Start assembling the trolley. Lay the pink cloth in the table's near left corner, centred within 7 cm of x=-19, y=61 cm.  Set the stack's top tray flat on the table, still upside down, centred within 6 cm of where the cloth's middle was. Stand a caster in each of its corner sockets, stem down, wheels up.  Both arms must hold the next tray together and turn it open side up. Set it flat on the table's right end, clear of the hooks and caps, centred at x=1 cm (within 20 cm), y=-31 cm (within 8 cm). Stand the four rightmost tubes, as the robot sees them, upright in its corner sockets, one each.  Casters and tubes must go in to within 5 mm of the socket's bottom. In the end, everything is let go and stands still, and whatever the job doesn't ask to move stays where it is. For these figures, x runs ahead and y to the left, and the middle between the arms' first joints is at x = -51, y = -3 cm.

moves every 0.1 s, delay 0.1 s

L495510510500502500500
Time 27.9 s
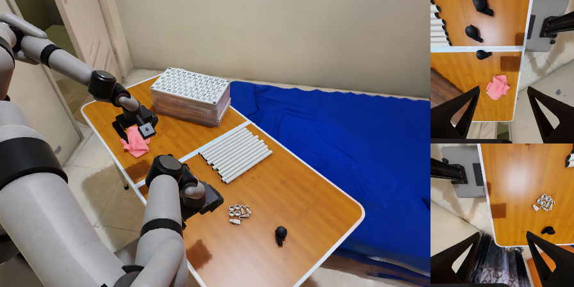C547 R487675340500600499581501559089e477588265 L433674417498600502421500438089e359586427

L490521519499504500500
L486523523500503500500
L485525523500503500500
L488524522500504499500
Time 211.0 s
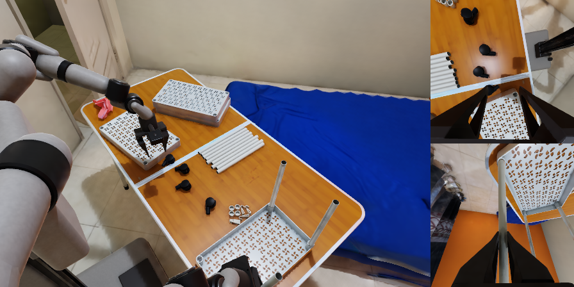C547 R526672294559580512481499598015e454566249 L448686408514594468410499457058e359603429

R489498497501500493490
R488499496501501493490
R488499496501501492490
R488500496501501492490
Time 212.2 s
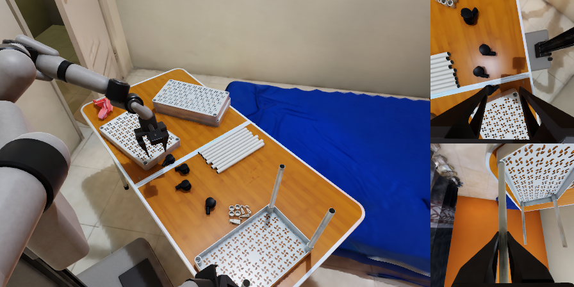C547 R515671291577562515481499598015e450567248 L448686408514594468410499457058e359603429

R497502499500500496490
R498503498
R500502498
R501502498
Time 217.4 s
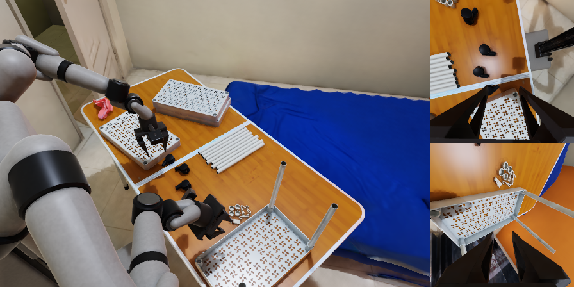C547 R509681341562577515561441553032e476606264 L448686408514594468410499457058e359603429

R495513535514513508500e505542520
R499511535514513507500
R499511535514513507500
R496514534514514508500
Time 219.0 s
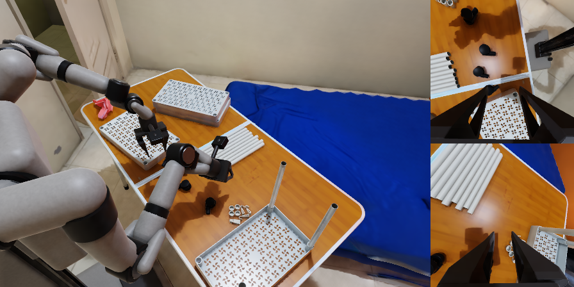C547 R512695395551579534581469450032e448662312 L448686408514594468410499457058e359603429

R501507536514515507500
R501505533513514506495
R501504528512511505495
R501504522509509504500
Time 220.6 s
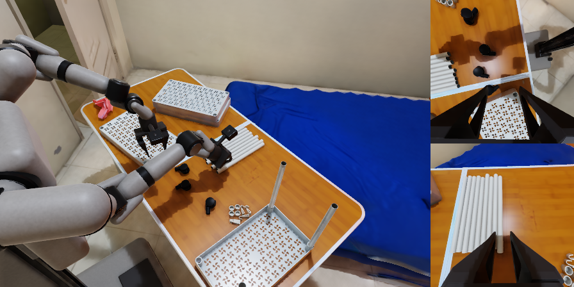C547 R513701416552575540562499421027e431657340 L448686408514594468410499457058e359603429

hold
hold
hold
hold
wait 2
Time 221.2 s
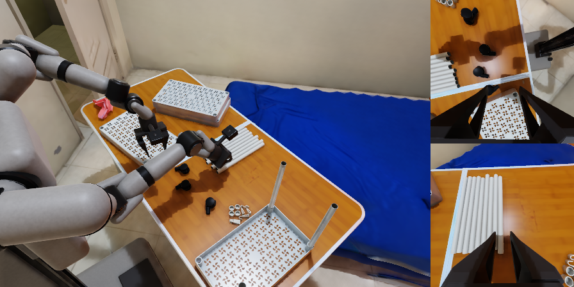C547 R513701417552575540561500421027e431657341 L448686408514594468410499457058e359603429

hold
R509508508
R518516514
R514509511
R513501513501500498500
R514504515
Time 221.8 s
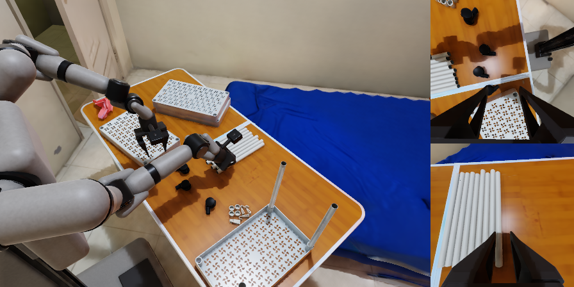C547 R518707420552576540561500420027e436653344 L448686408514594468410499457058e359603429

R513510510
R509508505
R506505504
R504503502
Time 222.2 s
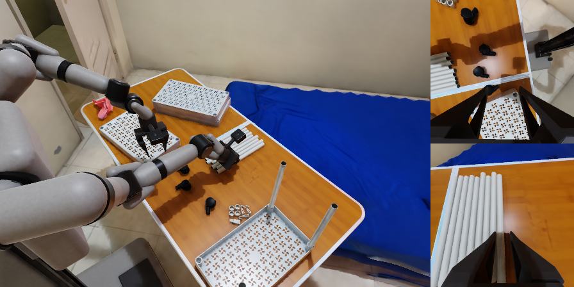C547 R521711423552575541560501420027e441649347 L448686408514594468410499457058e359603429

R503504499
R503504499
R503505498e508499497
R502505498e508499496
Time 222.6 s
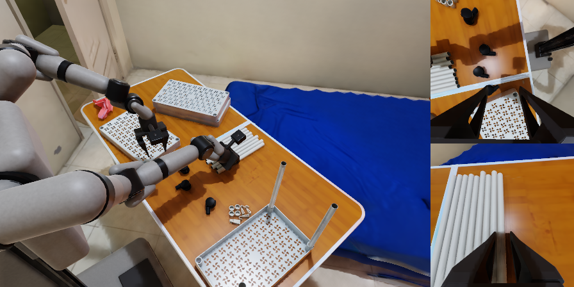C547 R522713424552575541560502420027e443647347 L448686408514594468410499457058e359603429

R502506496
R502506496
R502506496
R502508495
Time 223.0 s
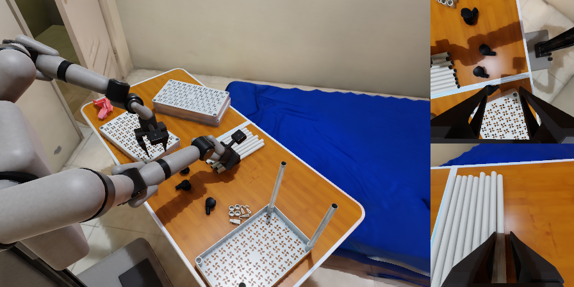C547 R522713424553574541561501421027e445647347 L448686408514594468410499457058e359603429

R502507495
R501504497
R501501498
R501501499500500500474
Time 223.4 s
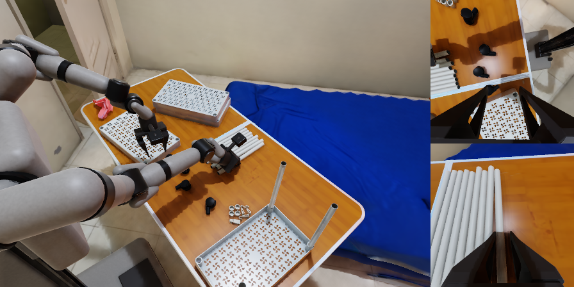C547 R522716423553575540560500420027e445647347 L448686408514594468410499457058e359603429

R501501499500500500474
R501501499500500500486
R500501499500500500487
R500501499500500500487
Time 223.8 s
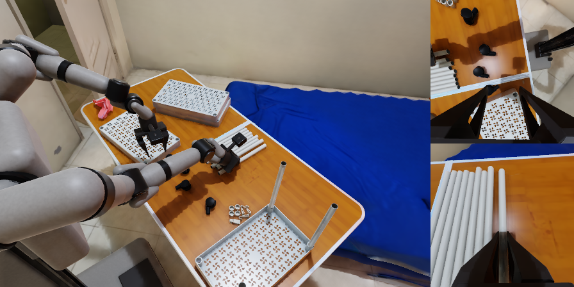C547 R523716423553575540560500420015e445647346 L448686408514594468410499457058e359603429

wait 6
R500484499499499500490
R500469497
R497469493497492497490
R493481485493485495490
R493494474490483495490
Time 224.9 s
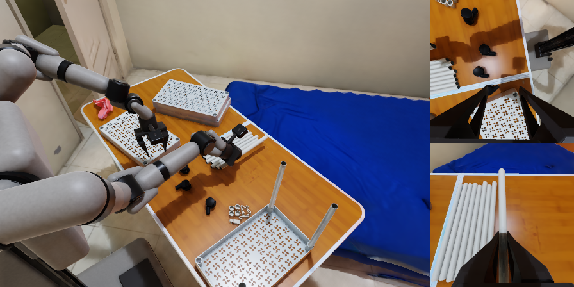C547 R523703422553573543566496425015e443652342 L448686408514594468410499457058e359603429

R495501469488484495490
R497495472489484493490
R496490477490483493490
R500486476490483492490
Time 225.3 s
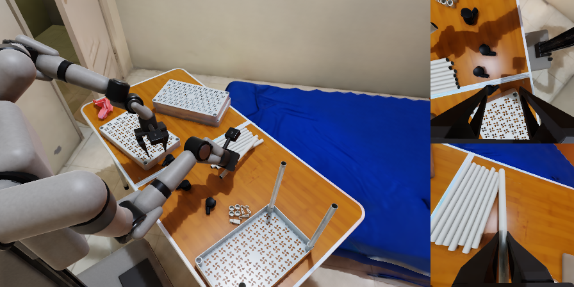C547 R519702412547576545581482445015e446659327 L448686408514594468410499457058e359603429

R501486476490483492490
R499486476490484492490
R499485475490484492490
R499484476490483492490
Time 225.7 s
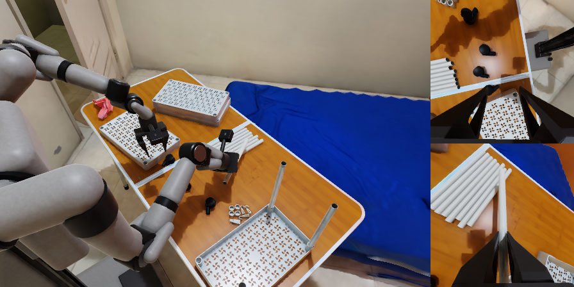C547 R517697404543577546590469469015e456658311 L448686408514594468410499457058e359603429

R500484476490483492490
R500484476490484493490
R499484477490484493490
R499483477490483492490
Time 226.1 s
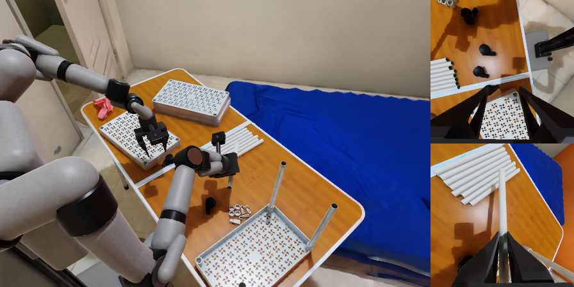C547 R515691395539580546591458495015e467650297 L448686408514594468410499457058e359603429

R498483478491483492490
R499482478491483493490
R499482478491483493490
R499482477491483492490
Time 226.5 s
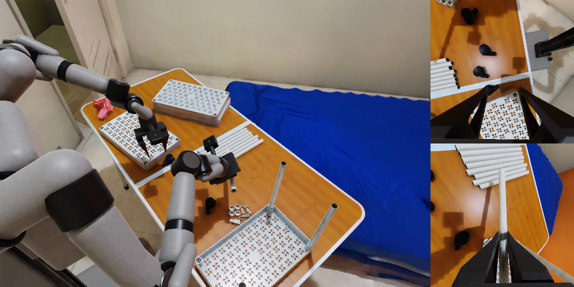C547 R513685387535583545585452523015e475637285 L448686408514594468410499457058e359603429

R499483477490484492490
R498485478490483492490
R499484479491483492490
R499485478491483492490
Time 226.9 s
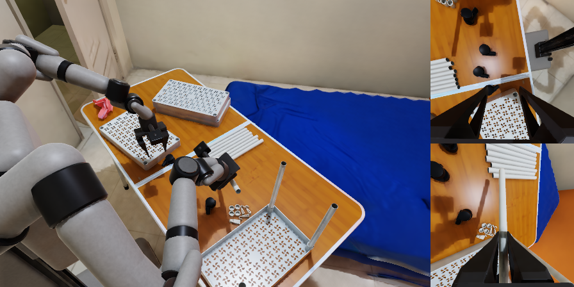C547 R511680378532585542571449548015e480622275 L448686408514594468410499457058e359603429

R498486477491483493490
R498487478491483493490e500456484
R498488477490484492490e498457486
R500487478491484492490
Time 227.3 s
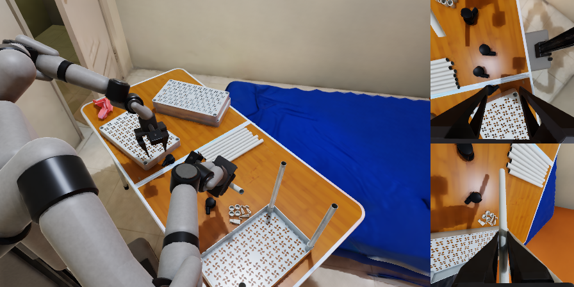C547 R508676369529588539553452570015e480607267 L448686408514594468410499457058e359603429

R502485479492483491490
R497489479491483492490
R496492478490483493490
R497493479491483493490e490470492
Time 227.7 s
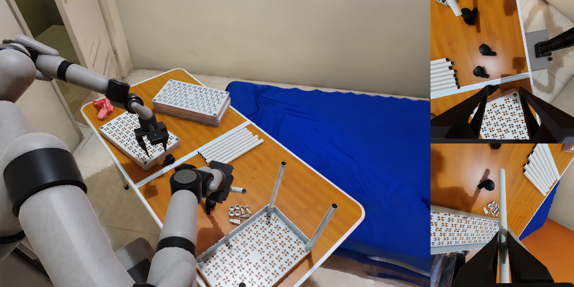C547 R507671361529589535529457585015e477594262 L448686408514594468410499457058e359603429

R498493478491483493490e489471494
R501493479491484492490
R504491481492484491490
R498496479491483492490
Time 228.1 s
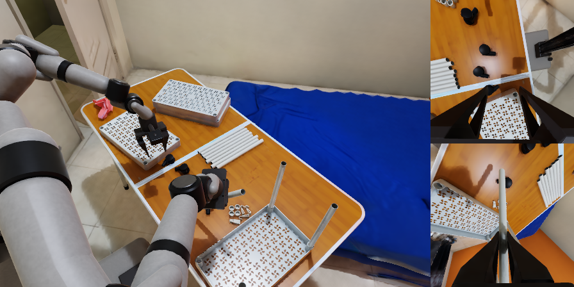C547 R506669351529591530501469595015e472584258 L448686408514594468410499457058e359603429

R495499478491483493490
R496498480491483493490
R497499480492483493490
R496500482493484494490
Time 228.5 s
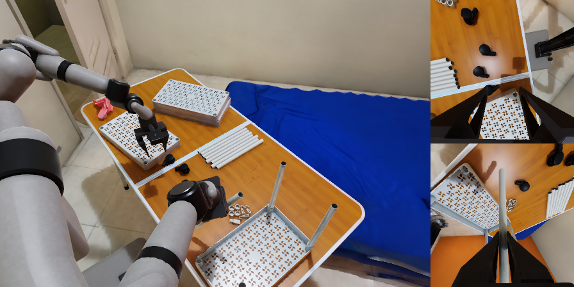C547 R504669343530592524479481596015e469579256 L448686408514594468410499457058e359603429

R496501485494486495490e492488500
R497501489495489495490e494490501
R503497497498493496490
R504495502499494496490
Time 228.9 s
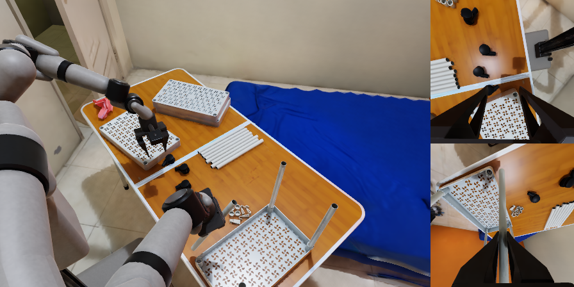C547 R502671336531593521463492593015e465575255 L448686408514594468410499457058e359603429

R500500498498493497490
R500501496498494497490
R499501496498495498490
R498501496498495498490
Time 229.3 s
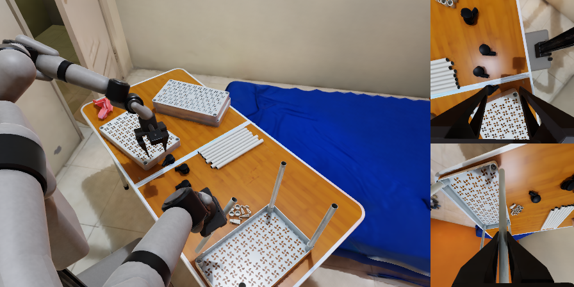C547 R502670335533592521456496590015e465574254 L448686408514594468410499457058e359603429

R498500498498494498490
R498500497498494499490
R499500499499496499490
hold
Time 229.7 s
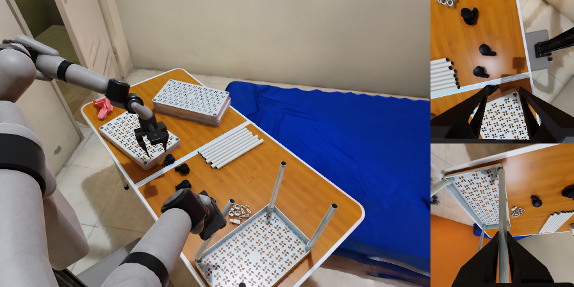C547 R502671333533592520451499587015e464574254 L448686408514594468410499457058e359603429

Re499496503
Re499496503
R502497505
R502496506
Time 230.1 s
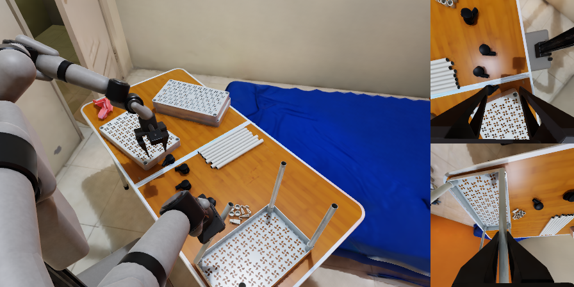C547 R502671332533592519450501587015e463573254 L448686408514594468410499457058e359603429

R497502501
R497502499
hold
R502500499
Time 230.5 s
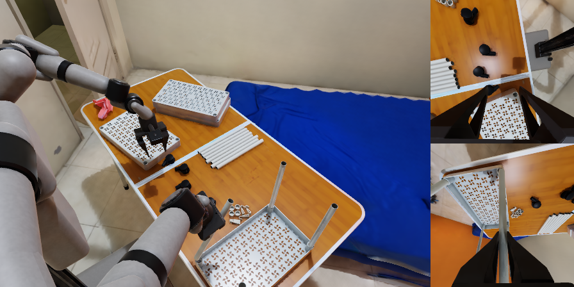C547 R501670333533592520449500586015e464573255 L448686408514594468410499457058e359603429

hold
hold
hold
hold
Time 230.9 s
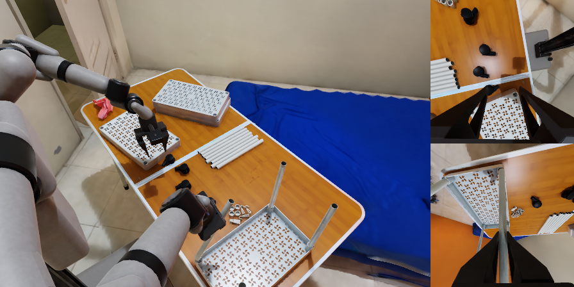C547 R501671333533592520449500586015e464573255 L448686408514594468410499457058e359603429

R501502499
R501504499
R501505499
R500506499
R501505498
R500503498
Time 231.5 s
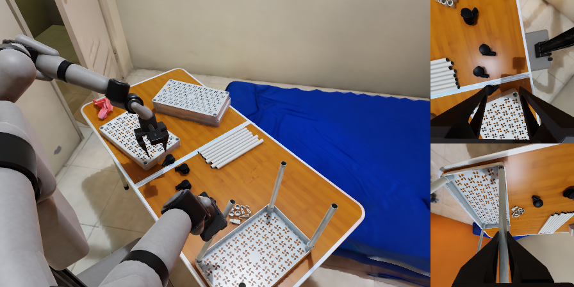C547 R502672333534592520449500586015e464573255 L448686408514594468410499457058e359603429

hold
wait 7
R498502499
R497503499
R497502500
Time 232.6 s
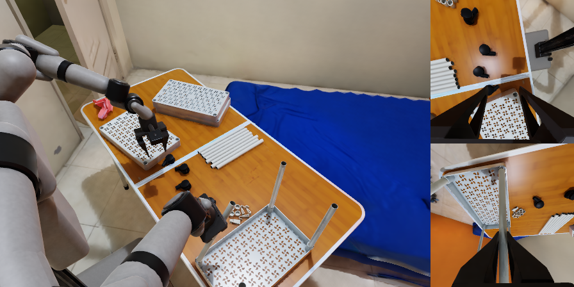C547 R502673332534592520449500586015e464574255 L448686408514594468410499457058e359603429

hold
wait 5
R501501500
R501503500
R500505499
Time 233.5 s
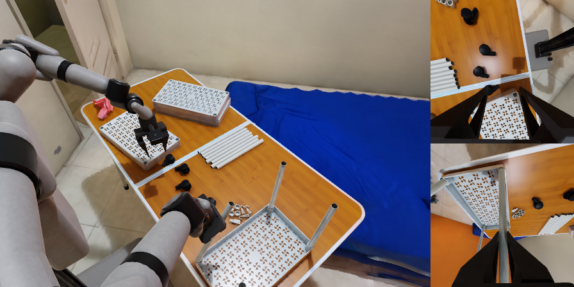C547 R502673332534592520449500586015e464574255 L448686408514594468410499457058e359603429

R500506499
R499506499
R499506499
R500505499
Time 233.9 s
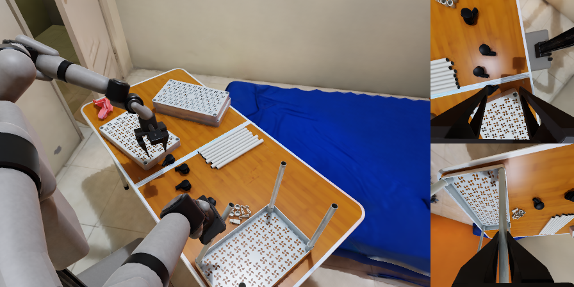C547 R502674332534592520449500586015e465574255 L448686408514594468410499457058e359603429

R501505500
R496502497502500497490
R491499494505500493490
R487499491505500493490
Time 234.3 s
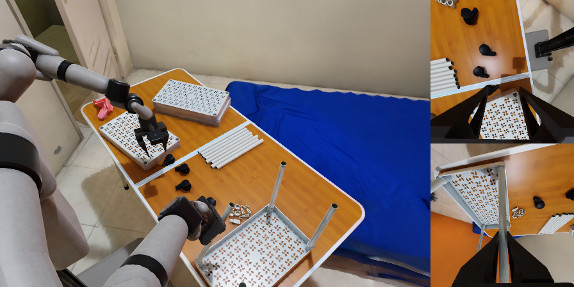C547 R501674332538590523449500586015e464574255 L448686408514594468410499457058e359603429

R488500492504501494490
R489501493503501495490
R489501492503500495490
R488501492503500495490
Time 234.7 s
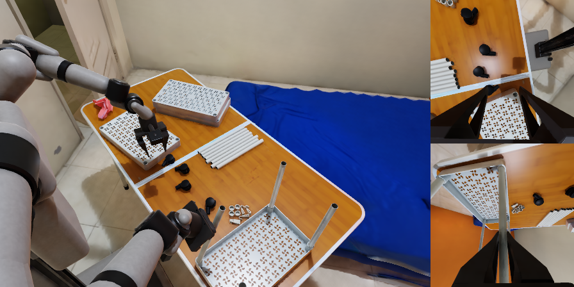C547 R498673330548583528449500586015e458572251 L448686408514594468410499457058e359603429

R488502491503500495490
R487502492504500494490
R487502492504501494490
R489503492503501495490
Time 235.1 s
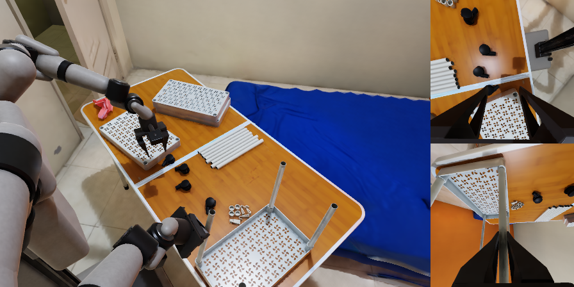C547 R494672328555576533449500586015e455572249 L448686408514594468410499457058e359603429

R490503493502500496490
R492503494502500496490
R496503495
R498504495500501498490
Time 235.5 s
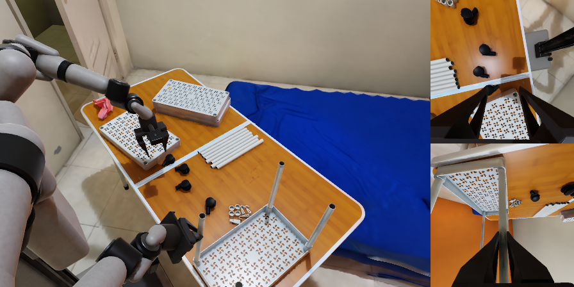C547 R490673327560571537448499585015e453572249 L448686408514594468410499457058e359603429

R498504494500501497490
R496504493500501497490
R496504494501501497490
R497504495
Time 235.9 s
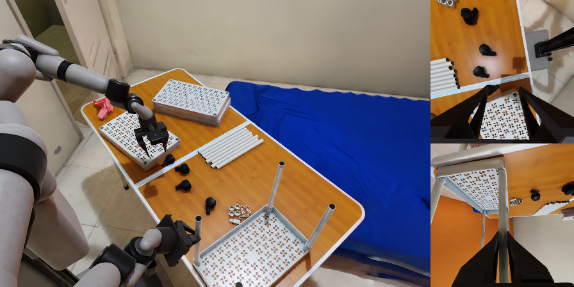C547 R489673325563568538449499586015e453572248 L448686408514594468410499457058e359603429

R499504496
R500502498
R500502497
R500502498
R500502498
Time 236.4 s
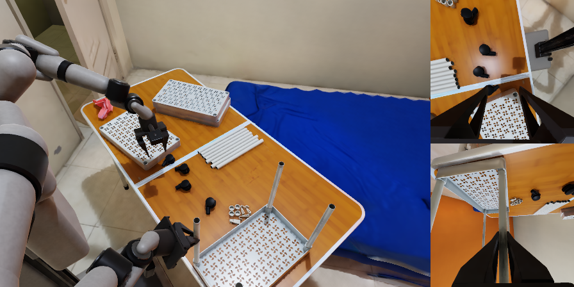C547 R488673325563567539449499586015e453573248 L448686408514594468410499457058e359603429

R500502498
R500501498
hold
hold
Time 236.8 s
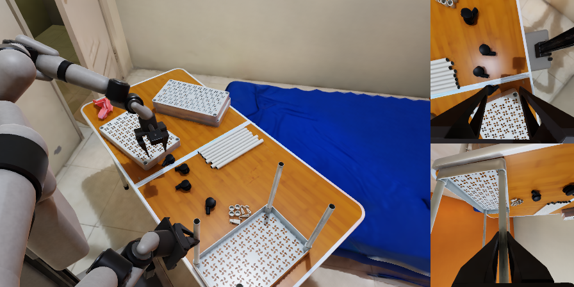C547 R488674324564567538449499586015e454573249 L448686408514594468410499457058e359603429

hold
R500502500
R500505500
R500506500
R500505501
R500505501
R499505501
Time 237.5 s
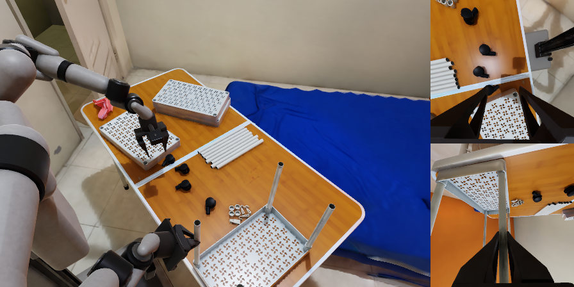C547 R489675324564567538450499586015e455574249 L448686408514594468410499457058e359603429

R499504500
R498504500500499500523
R498503500500499501523
R498503500499500501520
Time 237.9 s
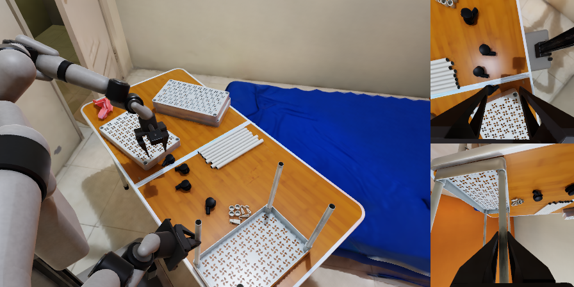C547 R489676324565566538450500586025e456575249 L448686408514594468410499457058e359603429

hold
hold
hold
hold
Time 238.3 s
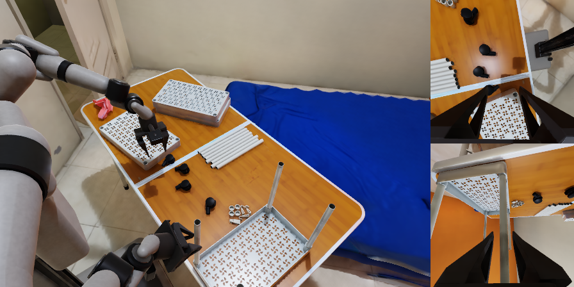C547 R488676324564567538449500586036e456575249 L448686408514594468410499457058e359603429

hold
hold
hold
hold
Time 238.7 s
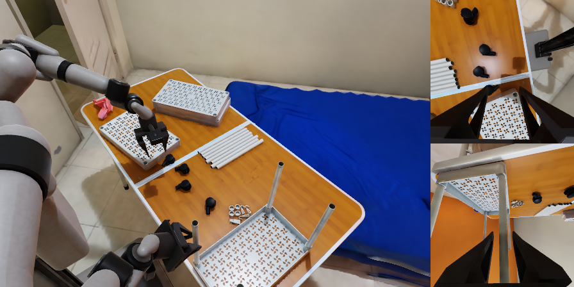C547 R488676324564567538450500586036e456575249 L448686408514594468410499457058e359603429

hold
hold
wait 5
R494496496500499501500 L513500492497503499500
R488492493499500502500 L526500485494507497500
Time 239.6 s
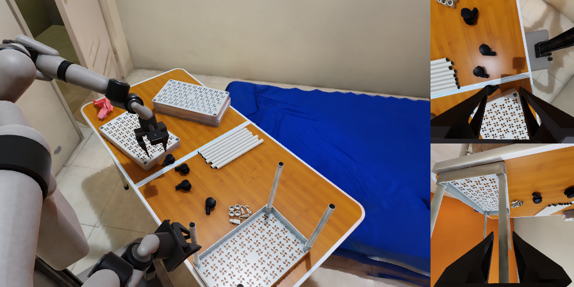C547 R488676324564567537450500586036e455575249 L449686408514593467410499457058e360604429

R485490489499500503500 L535498480492509496500
R490492493 L524498486495506497500
R491492493499499501500 L523502486495506498500
R487491492 L527506485493508498500
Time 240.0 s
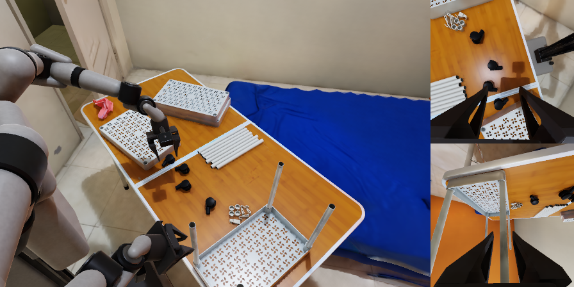C547 R483674321561570536450499587036e449570247 L459686402515590458406499466058e367611430

R485489490499499502500 L535506482492509497500
R491493492 L523504484494506497500
R497495497 L522507485494506497500
L525511486494507498500
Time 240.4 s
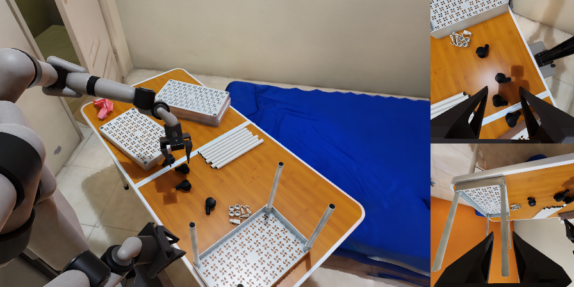C547 R479671318560572535450500587036e442566246 L470688396513585449403500475058e376620428

R498499501 L532513482493507498500
L522507483494506498500
L522509485494506497500
L524515487494506498500
